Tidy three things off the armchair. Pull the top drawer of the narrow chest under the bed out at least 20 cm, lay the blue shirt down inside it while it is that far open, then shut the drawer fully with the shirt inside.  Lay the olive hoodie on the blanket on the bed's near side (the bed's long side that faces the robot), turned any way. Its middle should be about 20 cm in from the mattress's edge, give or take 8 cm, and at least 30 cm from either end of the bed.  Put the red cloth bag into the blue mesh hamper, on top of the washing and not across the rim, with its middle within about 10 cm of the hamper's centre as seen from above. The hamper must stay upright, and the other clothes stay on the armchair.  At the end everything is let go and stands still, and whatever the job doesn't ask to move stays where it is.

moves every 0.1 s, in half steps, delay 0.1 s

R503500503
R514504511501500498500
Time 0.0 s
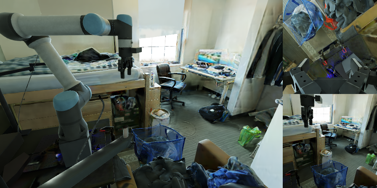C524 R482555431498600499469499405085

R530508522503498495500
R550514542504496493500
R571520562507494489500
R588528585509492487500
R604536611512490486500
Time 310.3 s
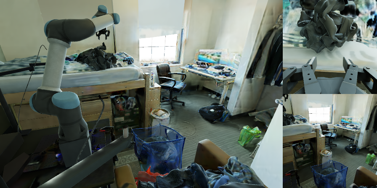C524 R409505606475578558592501538055

R666638517479534500500
R750710499469552501500
R701672495475542501500
R665642493480534502500
R772736455465558502500
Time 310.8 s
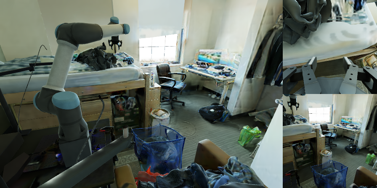C524 R440531608487585551599505516055

R723696457471548502500
R684664460477540501500
R790766395461566503500
R733718408470554503500
R691680420473544502500
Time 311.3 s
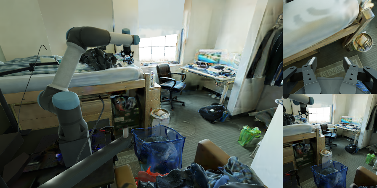C524 R468555603497591542600506494055

R783782330459570504500
R726730354468556503500
R682690375472546504500
R752786267457572504500
R698730303466558504500
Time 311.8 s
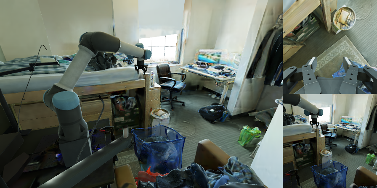C524 R507592583506597524592504462055

R657688334472548504500
R700774217456570507500
R652720267464556506500
R618678308470546505500
R634748193458568506500
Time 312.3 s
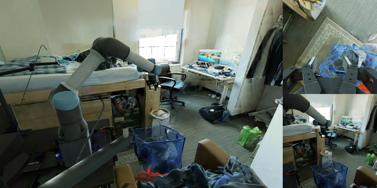C524 R535626551508600504576496436055

R597698252466554506500
R573658297472544504500
R568714194461560508500
R546668255468548505500
R531636301475538505500
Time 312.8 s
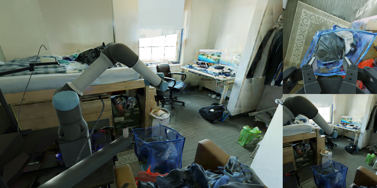C524 R550654515504599485557485419055

R514678216462552507500
R502640276471542507500
R499612321476534505500
R474640257469544507500
R475608311475534507500
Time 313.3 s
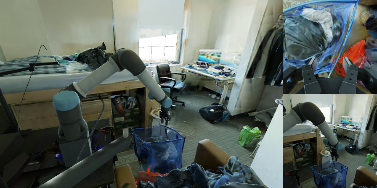C524 R553676481496595469538473411055

R450634254467544510500
R456602309475534507500
R443604300473536508500
R445584335477530507500
R456562380483522505500
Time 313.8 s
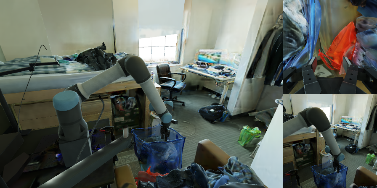C524 R548692450485590458521462410055

R468540422488514503500
R481524456494508502500
R487514477
R492508488
R494506493
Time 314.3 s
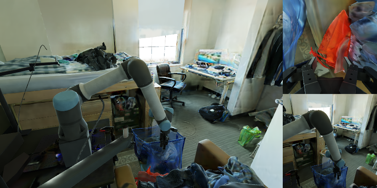C524 R544698439481587454515457411055

R494504495
R498504499
hold
hold
hold
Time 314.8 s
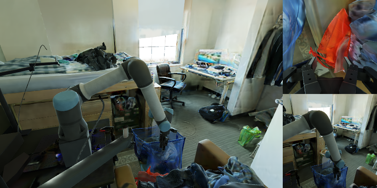C524 R543699437480587454515457411055

hold
hold
R499508496500498500513
R497518490501496502513
R494530485501496502513
R492536481501494504513
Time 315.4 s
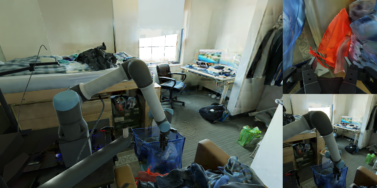C524 R543699437481587454515457411055

R491540478501494504500
R491542476501494504500
R491540478501494504500
R491540478501494504517
R491540478501494504517
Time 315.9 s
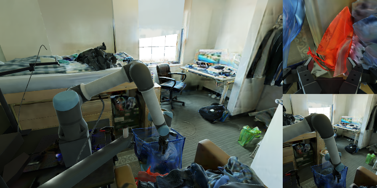C524 R542705434480587454519457412068

R491542478501494504517
R491542478501494502517
R491542478501494502507
R491542478501494502500
R492540479501494504500
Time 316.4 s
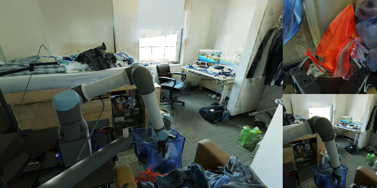C524 R540711431480586454522458412085

R493540477
R493540477
R493540477
R491542478
R491542478
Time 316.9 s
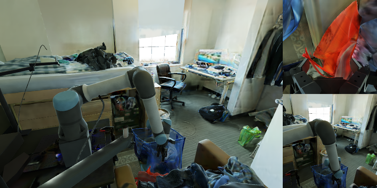C524 R539718428480586454525459412085

R491540478
R492538479
R495530483
R495526485
R495524485
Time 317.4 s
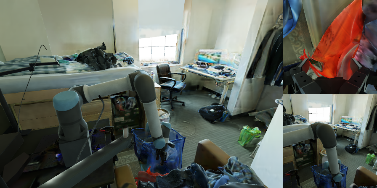C524 R538723425480586454525459412085

R496524487
R496524487
R496522487
R497520488
R497518488
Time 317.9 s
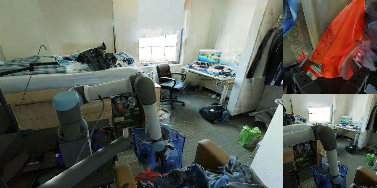C524 R537727423480586454525459412085

R497516490
R497516490
R500514492
R500512492
R500510492
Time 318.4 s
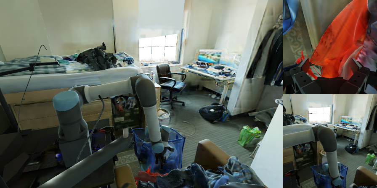C524 R536729422480586454525459412085

R498510494
R498508494
R498508494
R498508494
R500508494
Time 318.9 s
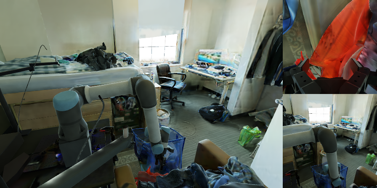C524 R536731421480586454525459412085

R501508496
R501508496
R501508496
R499506496
R498506494
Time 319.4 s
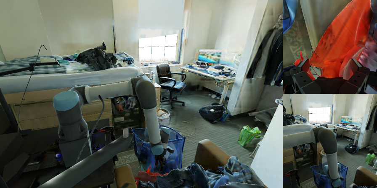C524 R536732420480586454525459412085

R498506494
R501506496
R501504496
hold
hold
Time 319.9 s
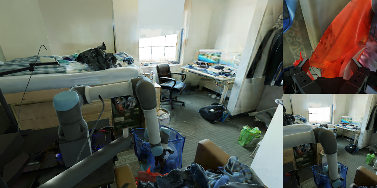C524 R536733420480586454525459412085

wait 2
R498510494
R497520490
R496528487
R495530485
R495530485
R494528485
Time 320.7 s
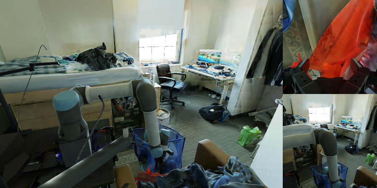C524 R535736418480586454525459412085

R494526485
R494524487
R497524488
R497522488
R497518490
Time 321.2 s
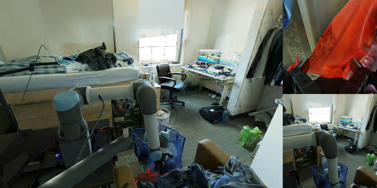C524 R535740416480586454525459412085

R498516492
R498514492
R498512494
R498512494
R498510494
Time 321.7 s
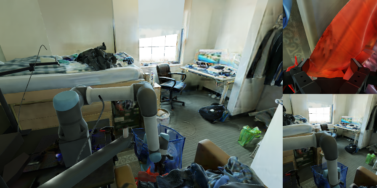C524 R534742415480586454525459412085

R498510494
R497510497
R497508497
R497508497
R499508496
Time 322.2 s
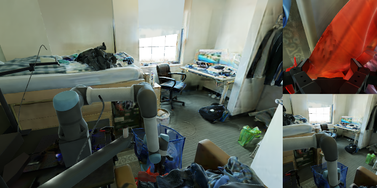C524 R534744414480586454525459412085

R499508496
R499508496
R499506496
R499506496
R499506496
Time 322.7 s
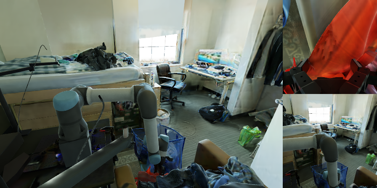C524 R534745413480586454525459412085

R499506496
R499506498
R499504498
hold
hold
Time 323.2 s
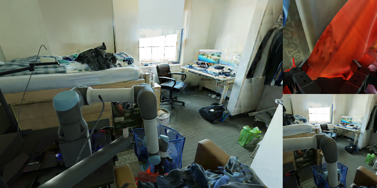C524 R534746413480586454525459412085

hold
R500500500500500500460
R500500500500500500460
R500500500500500500460
hold
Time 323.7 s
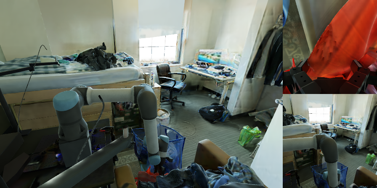C524 R534746413480586454525459412079

R500500500500500500460
R498500501500500500460
R498500501500500500460
R498500501500500500460
hold
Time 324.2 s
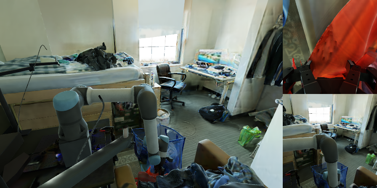C524 R534746413480586454525459412061

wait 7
R502490506
R503478510
R505468515
R508458519
R512452519
R513454517
R514454519
